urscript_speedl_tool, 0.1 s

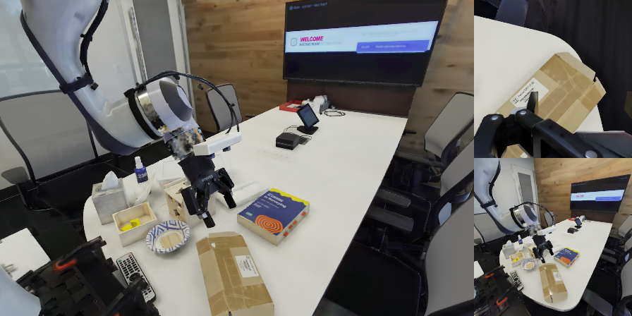R -43 365 429, 42 83 -36, -50 -12 -86, 88. Camera 626, -1 44 90, 100 3 0

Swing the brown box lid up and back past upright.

speedl(in_tool([-0.241, 0.000, 0.107, 0.17, -0.18, -1.13]), a=5)
rq_move(0)
